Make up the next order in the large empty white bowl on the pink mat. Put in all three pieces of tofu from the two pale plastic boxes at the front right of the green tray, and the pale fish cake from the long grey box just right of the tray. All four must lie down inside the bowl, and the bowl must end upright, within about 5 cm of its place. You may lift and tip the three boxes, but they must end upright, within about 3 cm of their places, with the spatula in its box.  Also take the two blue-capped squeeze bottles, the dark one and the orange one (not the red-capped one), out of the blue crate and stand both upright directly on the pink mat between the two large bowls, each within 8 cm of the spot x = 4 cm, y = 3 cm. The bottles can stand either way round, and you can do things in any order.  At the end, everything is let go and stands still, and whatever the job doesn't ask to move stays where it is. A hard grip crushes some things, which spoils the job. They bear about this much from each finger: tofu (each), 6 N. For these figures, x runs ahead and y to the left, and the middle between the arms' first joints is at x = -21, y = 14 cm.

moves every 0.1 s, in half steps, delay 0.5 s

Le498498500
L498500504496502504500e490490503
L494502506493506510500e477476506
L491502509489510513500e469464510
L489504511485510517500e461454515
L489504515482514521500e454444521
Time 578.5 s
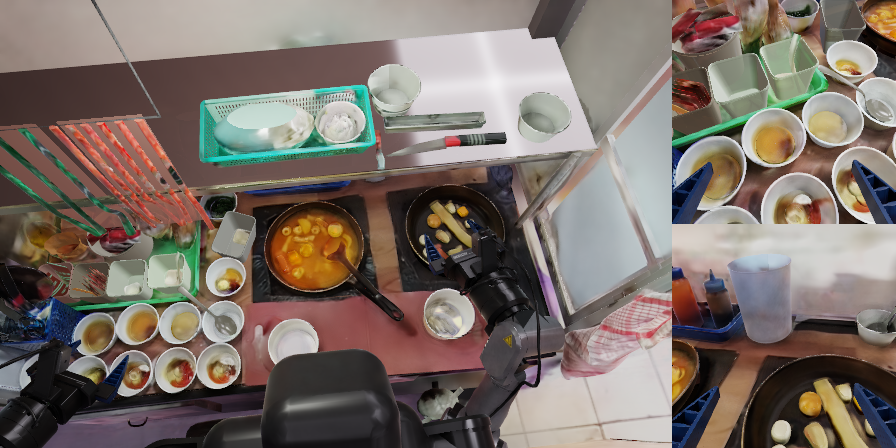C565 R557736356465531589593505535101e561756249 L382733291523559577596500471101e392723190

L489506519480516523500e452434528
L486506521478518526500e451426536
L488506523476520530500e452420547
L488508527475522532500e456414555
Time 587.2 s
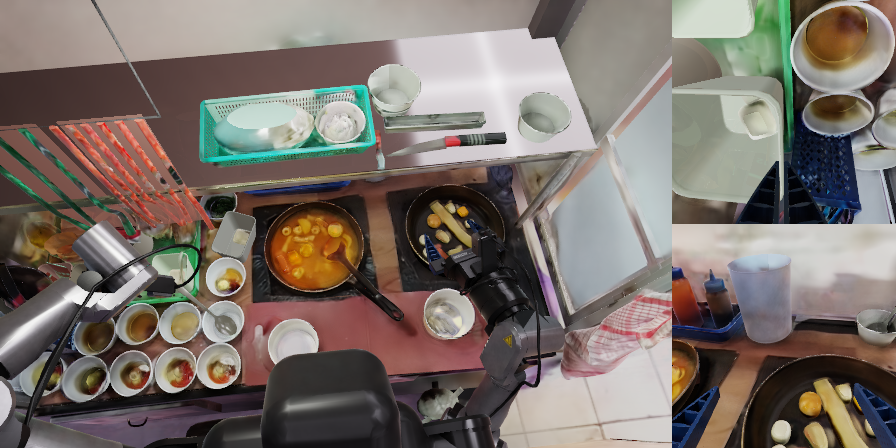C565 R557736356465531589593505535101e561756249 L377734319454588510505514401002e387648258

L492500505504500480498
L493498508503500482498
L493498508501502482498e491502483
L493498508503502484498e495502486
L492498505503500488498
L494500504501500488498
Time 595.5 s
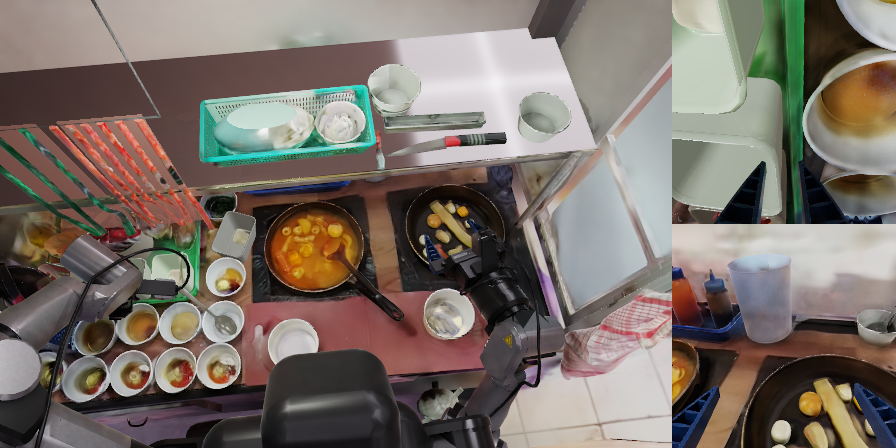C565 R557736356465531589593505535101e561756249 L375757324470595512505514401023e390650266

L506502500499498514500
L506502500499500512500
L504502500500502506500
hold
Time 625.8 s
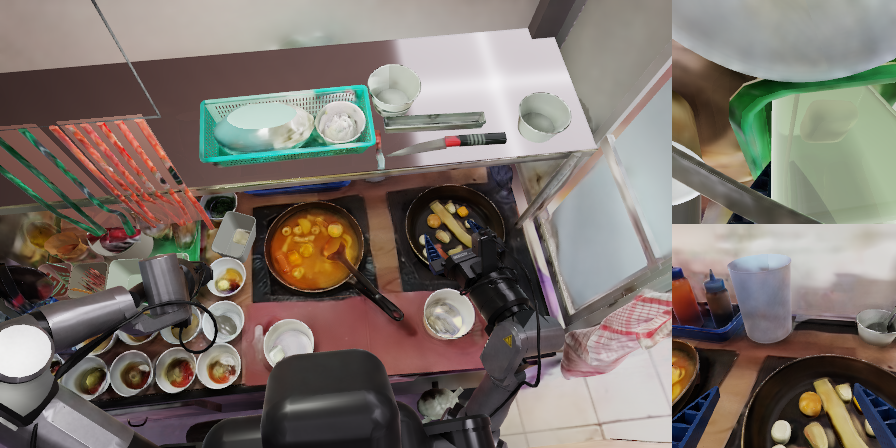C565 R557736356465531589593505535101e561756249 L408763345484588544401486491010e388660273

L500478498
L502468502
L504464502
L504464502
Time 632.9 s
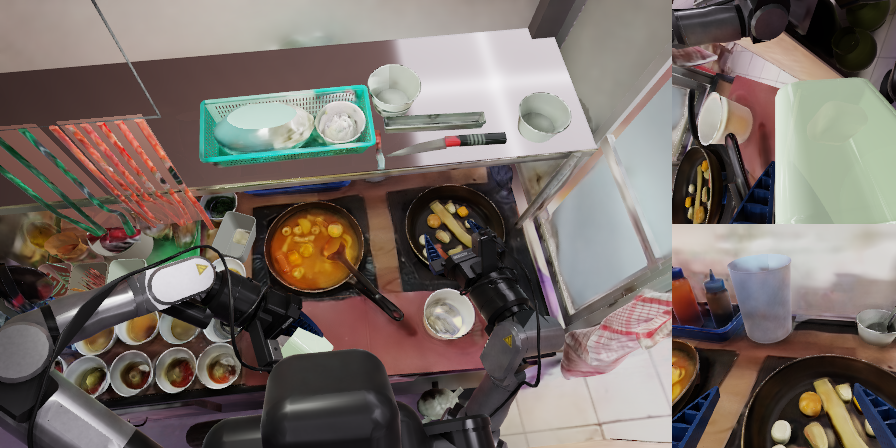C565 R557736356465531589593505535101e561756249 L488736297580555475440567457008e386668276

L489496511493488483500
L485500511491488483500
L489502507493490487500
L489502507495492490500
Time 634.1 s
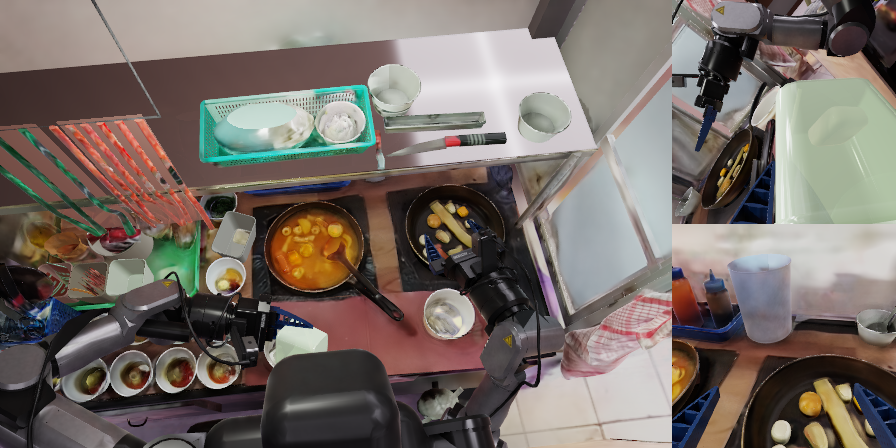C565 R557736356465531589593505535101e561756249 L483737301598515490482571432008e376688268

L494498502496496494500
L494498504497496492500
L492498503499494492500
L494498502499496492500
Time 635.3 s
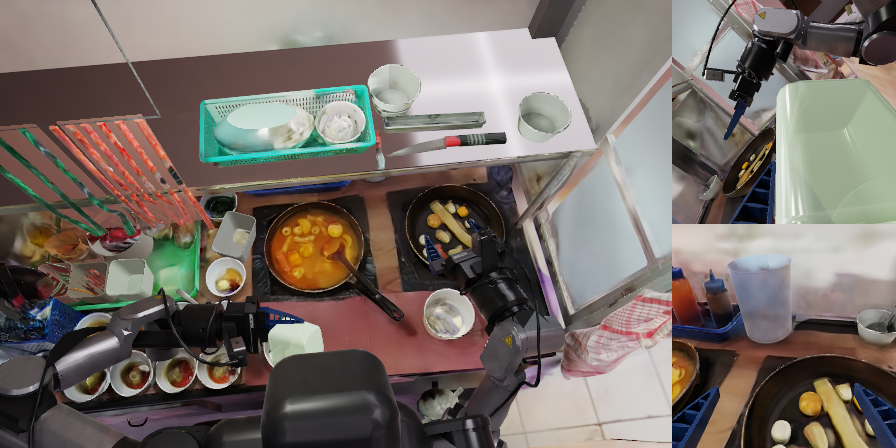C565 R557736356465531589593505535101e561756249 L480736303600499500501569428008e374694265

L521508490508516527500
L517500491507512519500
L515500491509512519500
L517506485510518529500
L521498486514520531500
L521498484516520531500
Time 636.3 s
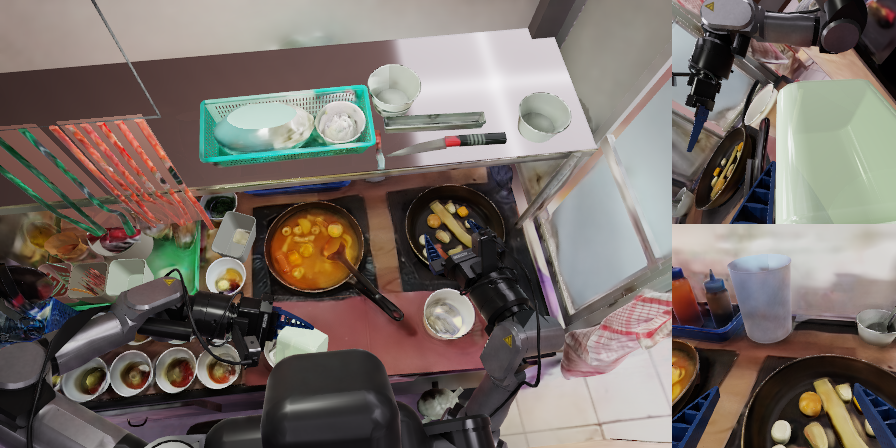C565 R557736356465531589593505535101e561756249 L484738301596523487474571434008e377685270

L498486496520520528500
L496484500522522528500
L492482503522520528500
L487480507524520526500
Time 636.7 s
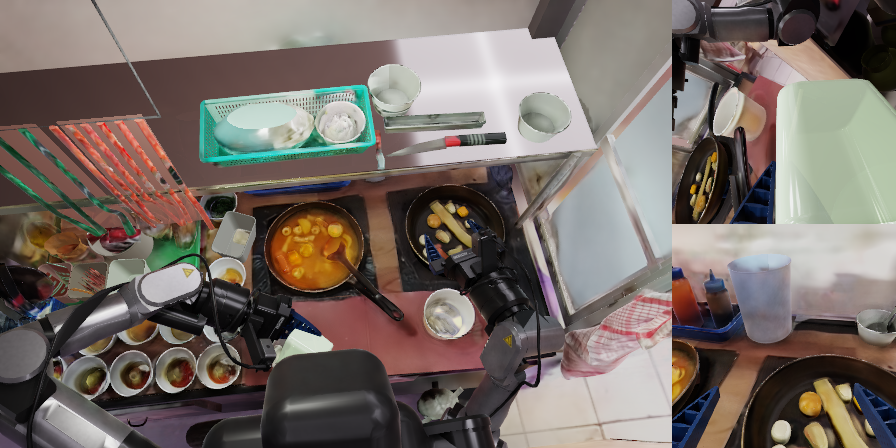C565 R557736356465531589593505535101e561756249 L488737297586546477450569448008e383674274

L483480511524520524500
L483478513522518522500
L489484509515512515500
L487486509515510513500
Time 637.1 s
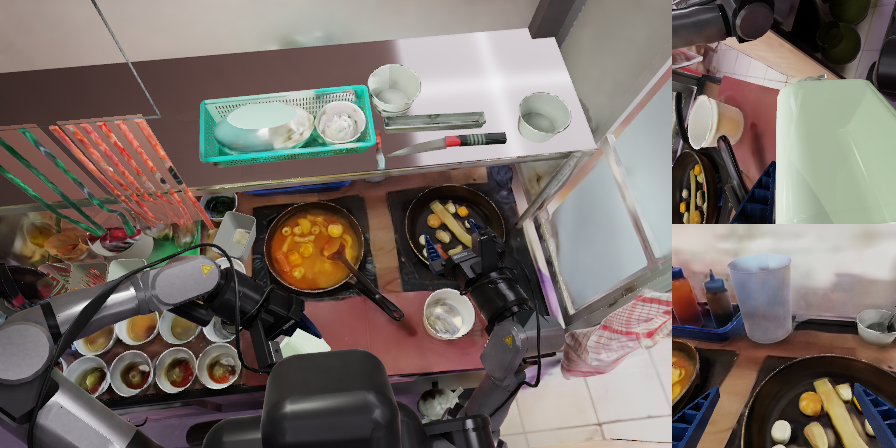C565 R557736356465531589593505535101e561756249 L487735296571566473429562466008e390662276

L481484511517512515500
L483482511517512513500
L491490507510506507500
L498496504
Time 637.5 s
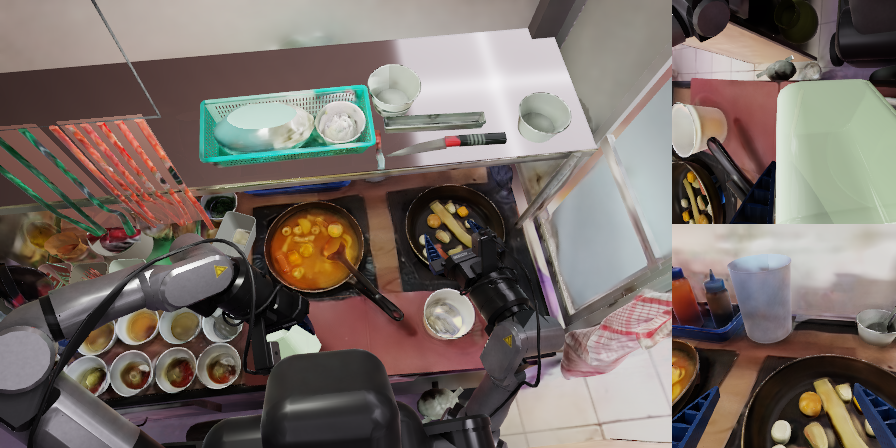C565 R557736356465531589593505535101e561756249 L484731298555580476417553486008e395654275

hold
hold
hold
L496502504502500502500e500498498
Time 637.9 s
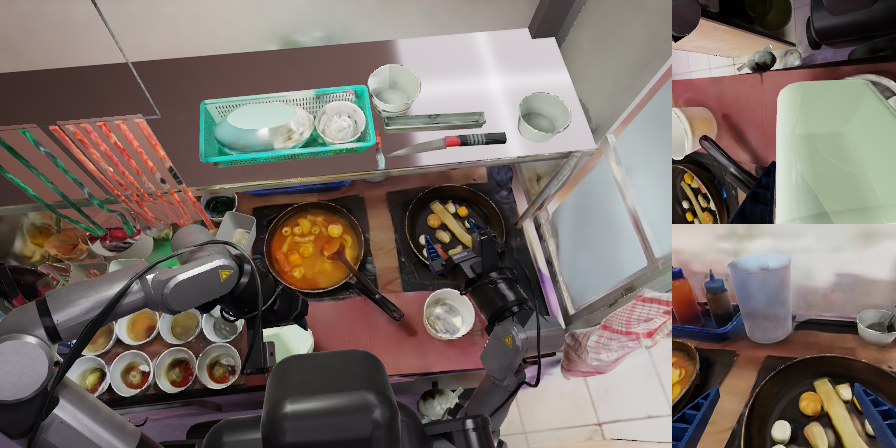C565 R557736356465531589593505535101e561756249 L480728300546587481411546498008e398650274

L483508511506500506500e496500496
L464516519509498511500e488502493
L446520528513498513500e481506487
L431524535517498517500e475508484
L416526544520496522500e473510482
L408524549522494524500e472510478
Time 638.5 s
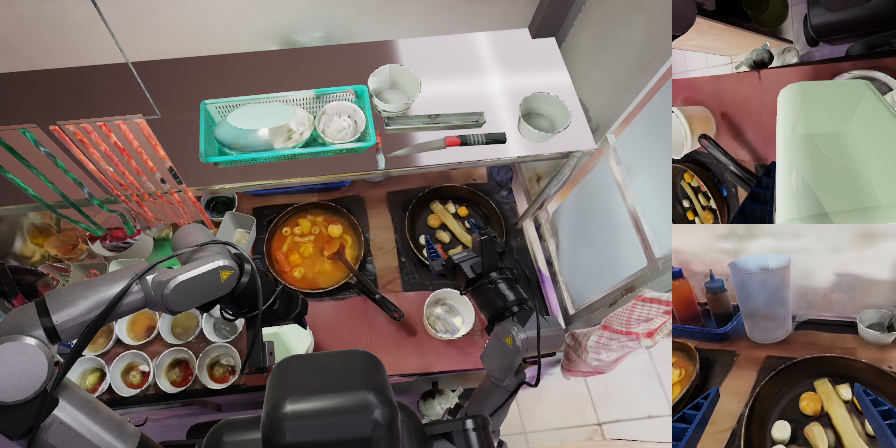C565 R557736356465531589593505535101e561756249 L479728301544588482411545499008e397650273

L400520555524494524500e470512476
L393518556526494526500e470514476
L391512556528490526500e470514474
L394504554528490526500e472514474
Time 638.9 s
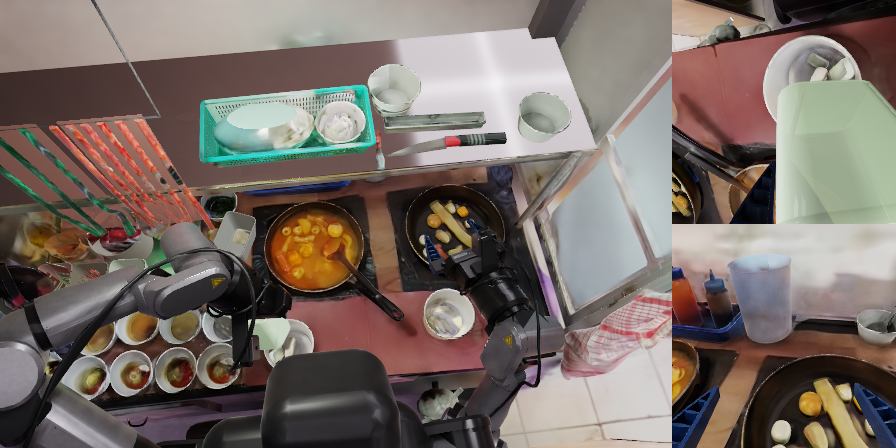C565 R557736356465531589593505535101e561756249 L467733308533594493406534502008e394651271

L396496552526490526500e474514474
L402490547524490522500e476512474
L413484541523490520500e478512474
L421484532521490518500e482510479
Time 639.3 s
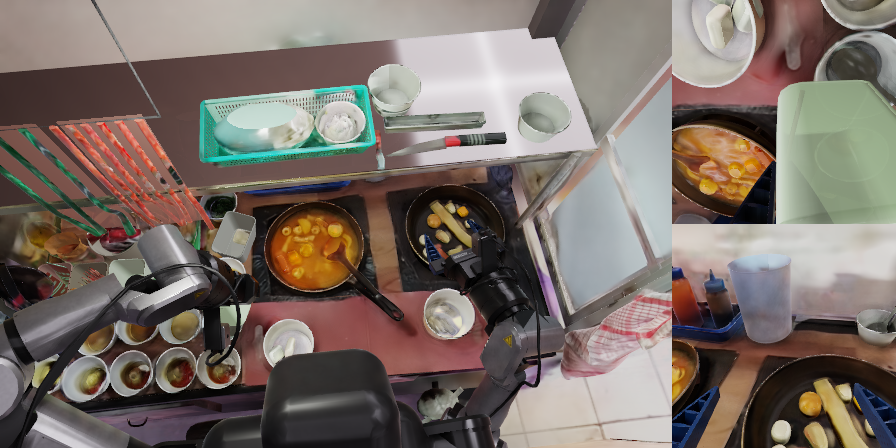C565 R557736356465531589593505535101e561756249 L446736320515598514401514503008e389653267

L440484526517494515500e485508481
L455488517511494511500e489506487
L473494510508496505500e493504491
L490500501e494502494
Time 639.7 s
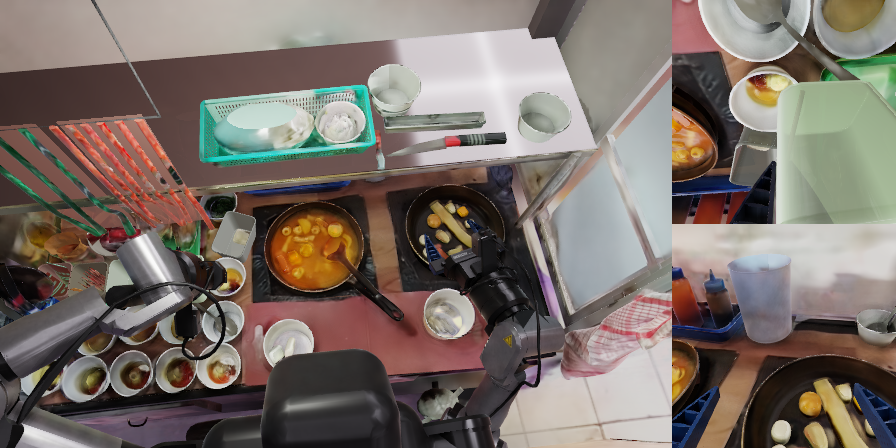C565 R557736356465531589593505535101e561756249 L424735332495594533400496497008e384655262

L498502498
hold
hold
hold
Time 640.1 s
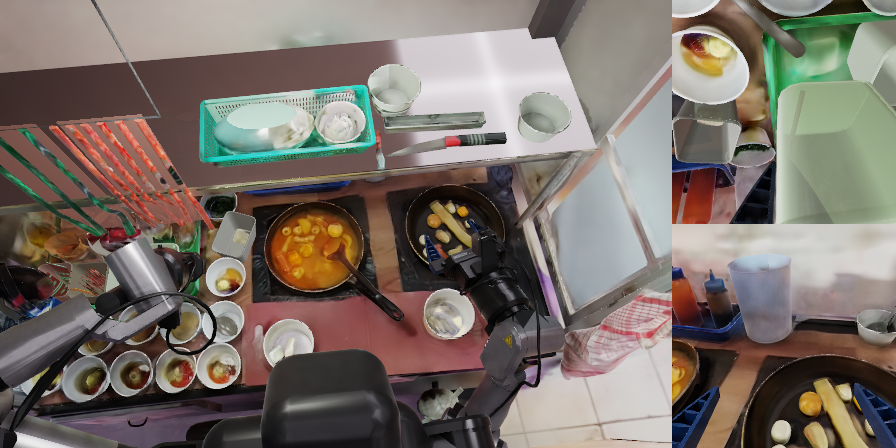C565 R557736356465531589593505535101e561756249 L413731337484589543401487491008e381657259

L496510504
L493522508
L491530507
L493530508
L493528510
L491530509
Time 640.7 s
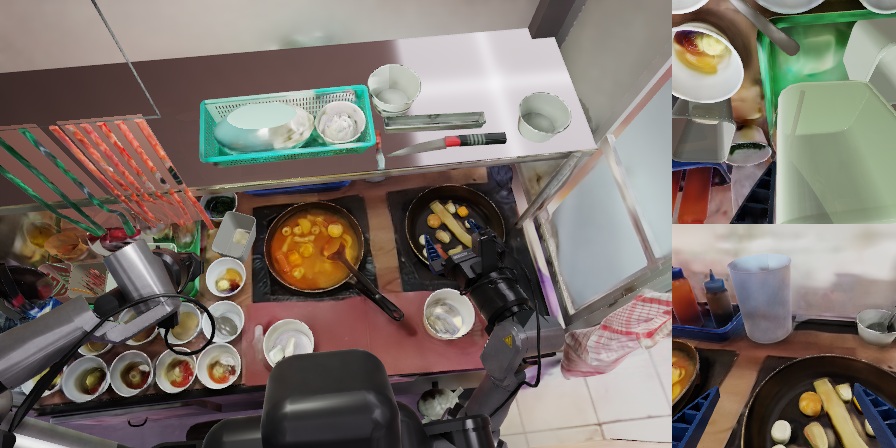C565 R557736356465531589593505535101e561756249 L412732338484588544401486491008e381657258

L491530509
L494524506
L496524504
L496528506
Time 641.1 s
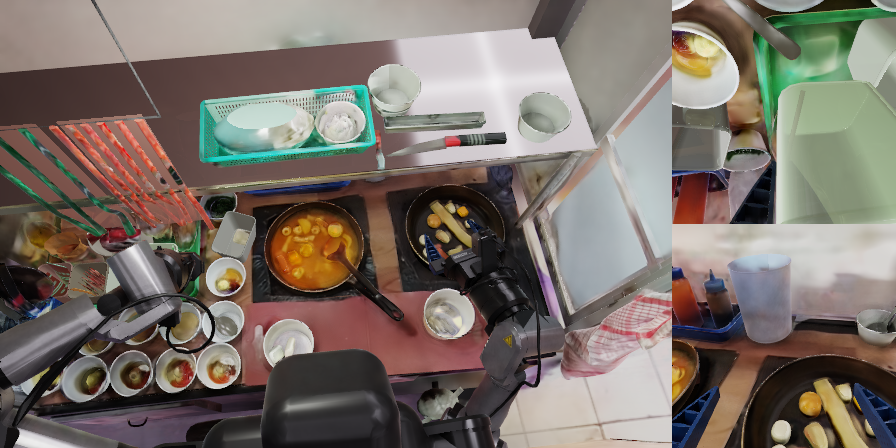C565 R557736356465531589593505535101e561756249 L411736340484588544401487491008e381658260

L494530506
L494530504
L496532504
L496532504
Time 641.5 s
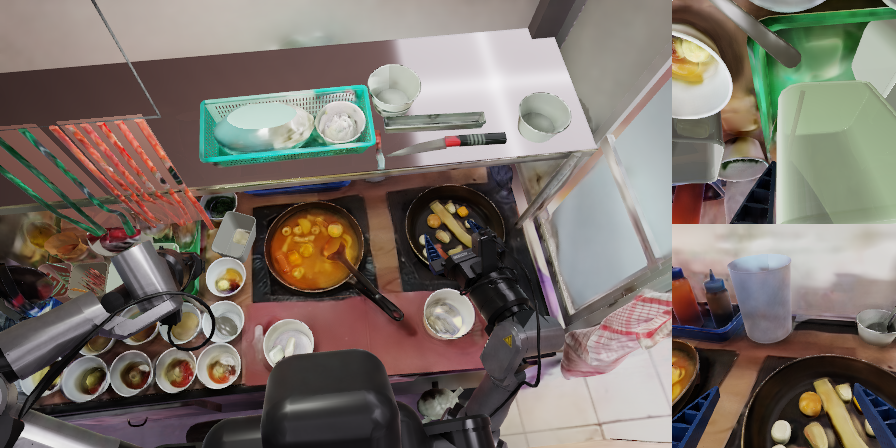C565 R557736356465531589593505535101e561756249 L410741341484588544401487491008e381660262

L496530504
L496524504
L496522502
L498522502
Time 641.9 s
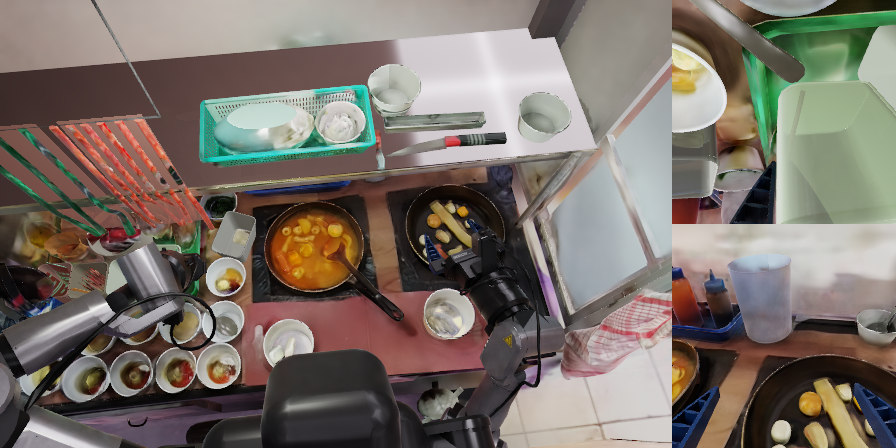C565 R557736356465531589593505535101e561756249 L409747343484588544401487491008e381661264

L498522500
L498520500
L498518500
L498518500
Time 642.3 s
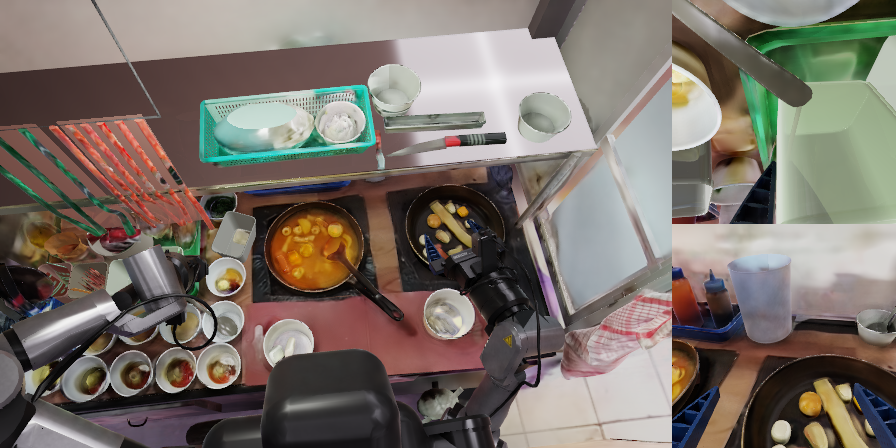C565 R557736356465531589593505535101e561756249 L408752344484588544401487491008e382663266

L498516500
L498514500
L498512500
L498512500
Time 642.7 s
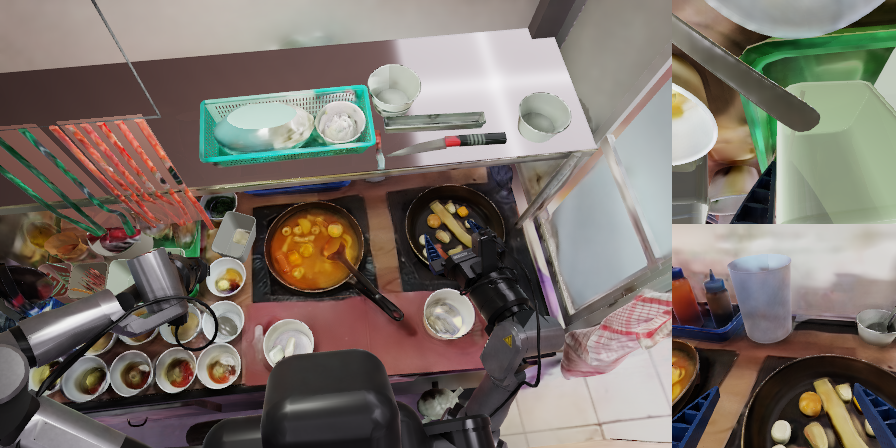C565 R557736356465531589593505535101e561756249 L408756344484588544401487491008e382664268

L498512500
L498510500
L498510500
L500510500
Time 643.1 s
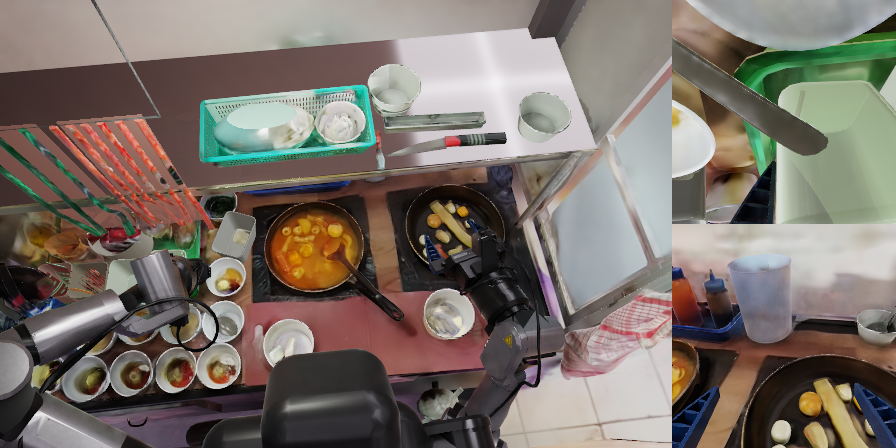C565 R557736356465531589593505535101e561756249 L408758344484588544401487491008e382665269

L500510498
L498508500
L498510500
L498510500
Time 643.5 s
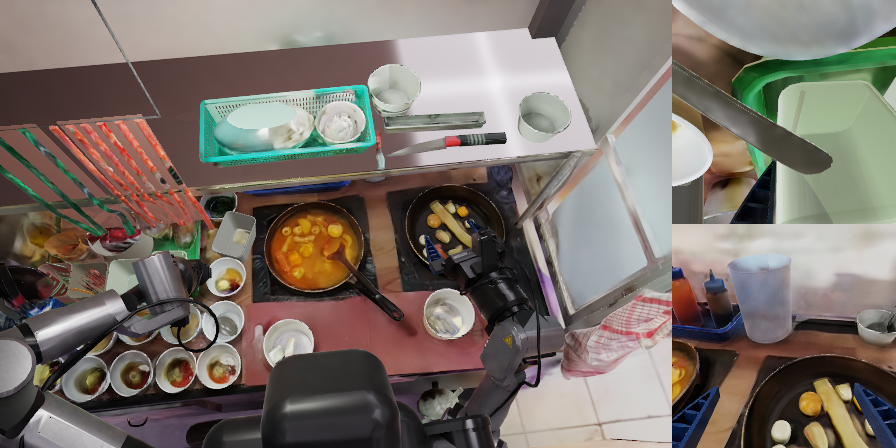C565 R557736356465531589593505535101e561756249 L408760344484588544401487491008e382665269

L500510498
L500510500
L500510500
L498506500
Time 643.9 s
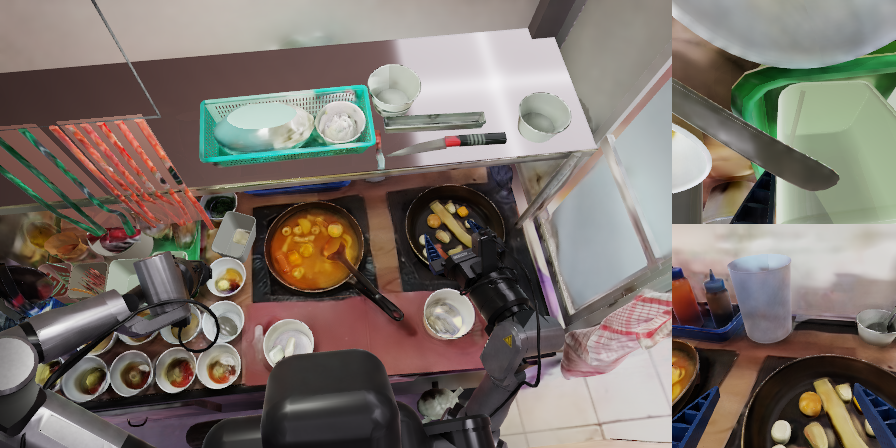C565 R557736356465531589593505535101e561756249 L408761344484588544401487490008e382666270

hold
hold
hold
hold
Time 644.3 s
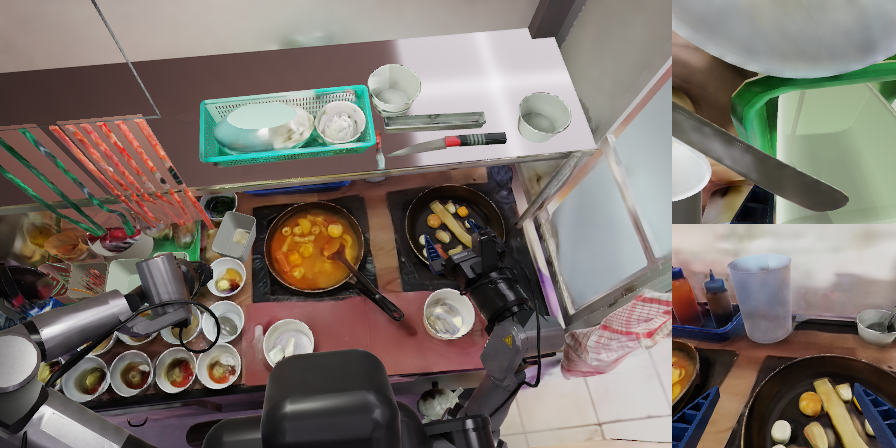C565 R557736356465531589593505535101e561756249 L408763345484588544401487491008e383666270

L500502498500500500521
L500502498500500500521
L500502498500500500512
hold
L504502498
hold
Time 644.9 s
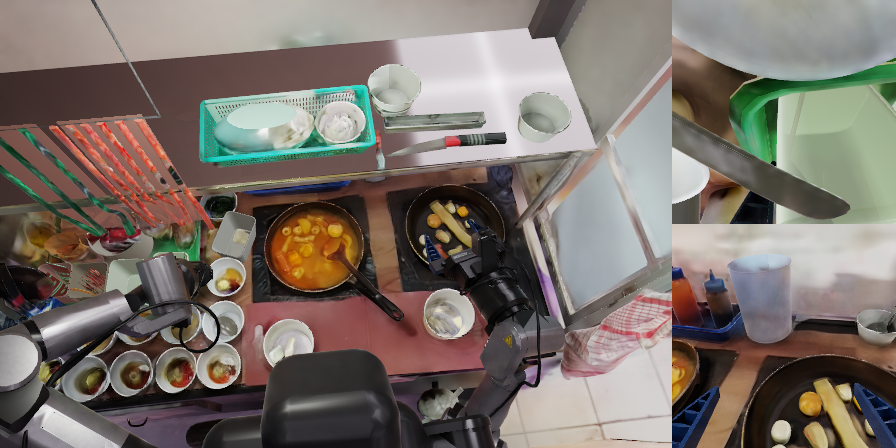C565 R557736356465531589593505535101e561756249 L407763345484588544401487490011e383667271

L504490494
L505480490
L505470490
L502466494
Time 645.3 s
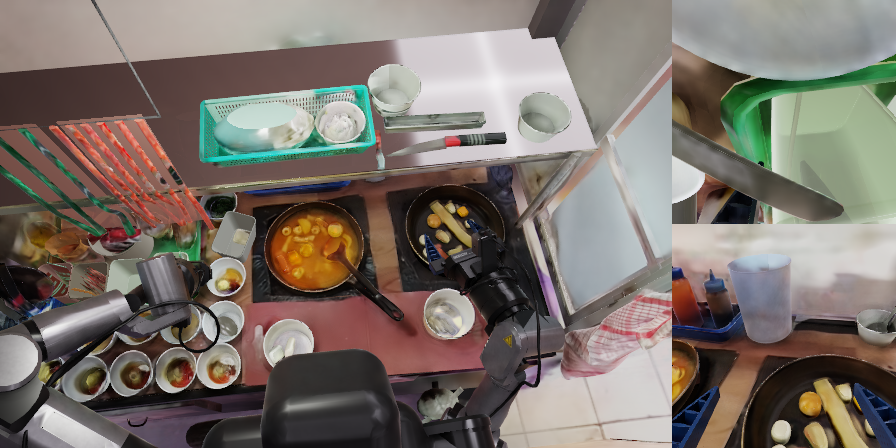C565 R557736356465531589593505535101e561756249 L407763345483588544401486490026e383666270

L502466494
L503468492
L500466494
L500474498
L500474498
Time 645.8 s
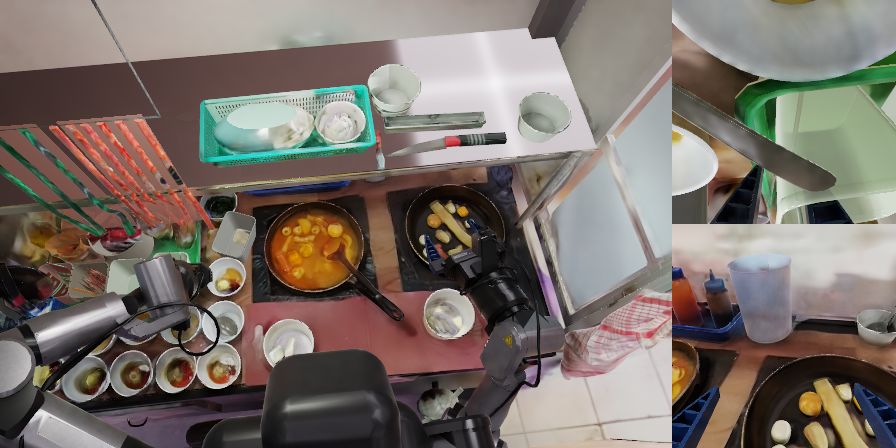C565 R557736356465531589593505535101e561756249 L408760342484589543401487491027e382665269

L500472494
L500468494
L501468492
L501466492
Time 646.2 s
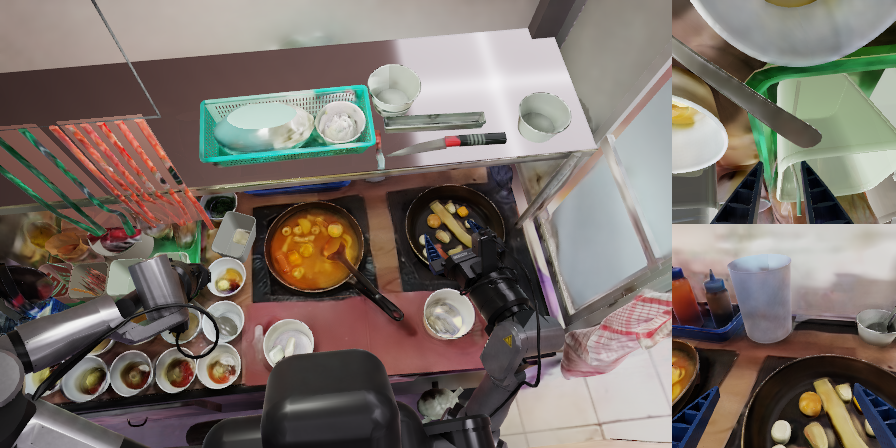C565 R557736356465531589593505535101e561756249 L409755340484589544401487491027e381663266

L502466494
L502466494
L500476496
L498486502
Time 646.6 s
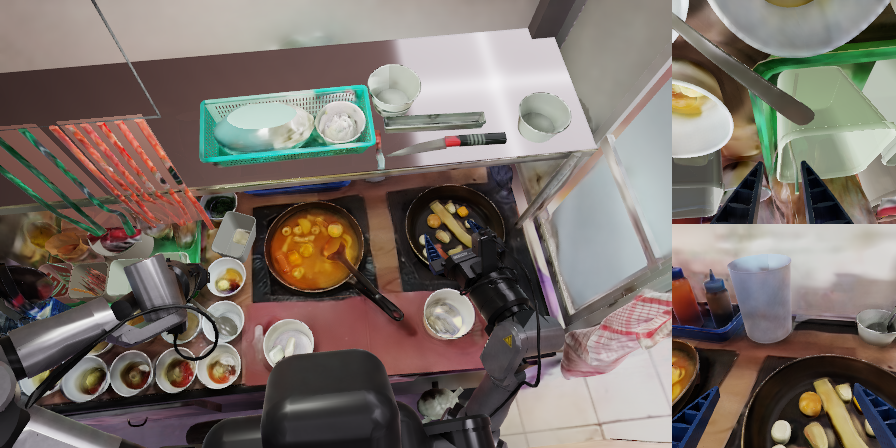C565 R557736356465531589593505535101e561756249 L410750338484589543401487491027e380662263

L496494502
L496494502
L496494502
L498494504
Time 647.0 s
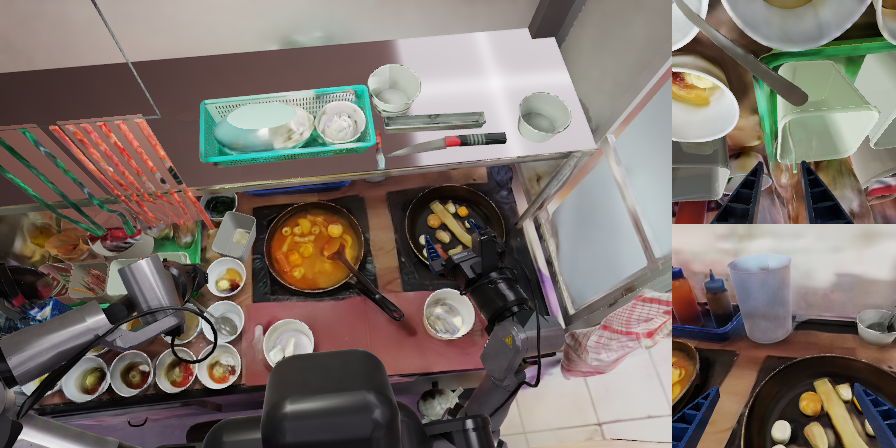C565 R557736356465531589593505535101e561756249 L411745336484589544401487491027e380660260

L498496502
hold
hold
hold
hold
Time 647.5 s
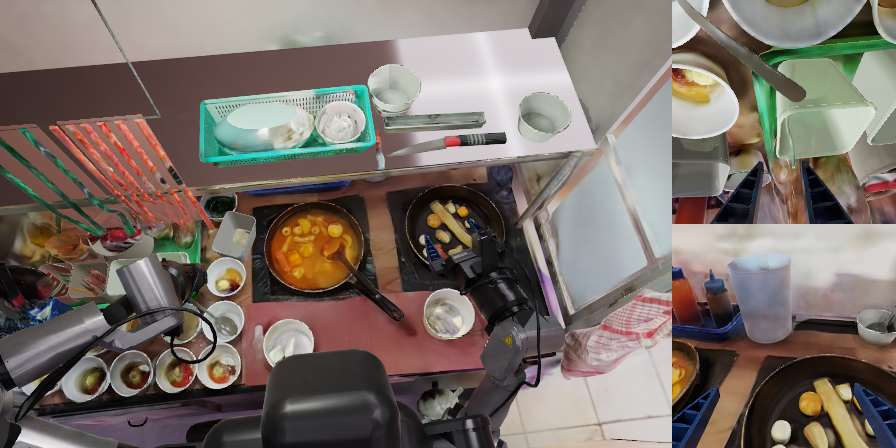C565 R557736356465531589593505535101e561756249 L411744336484588544401487490027e380660260

L511500511500506502500e507498513
L544500531504516506500e525494540
L588502553507530511500e547490570
L622508559507540513500e566492585
L634514552507542511500e574496584
L624518535506536506500e567502567
L583514518502522504500e545504544
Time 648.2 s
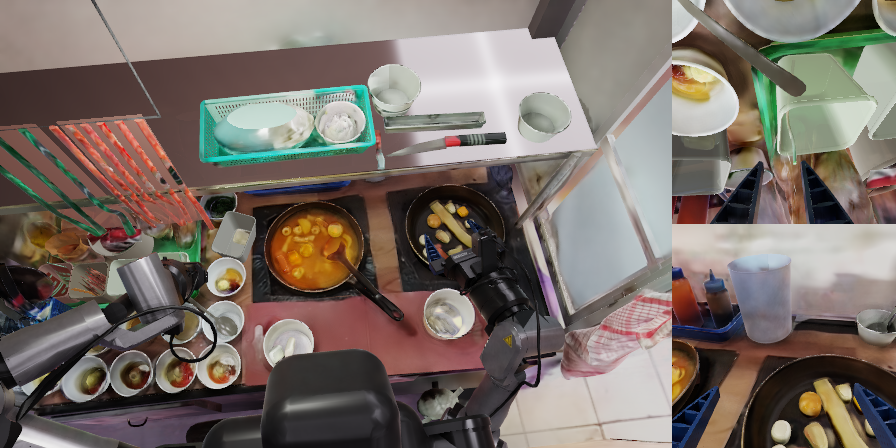C565 R557736356465531589593505535101e561756249 L412743338484588545401485493027e381660262

L536508507500508502500e521504520
L508504501
L500504498
L500504498
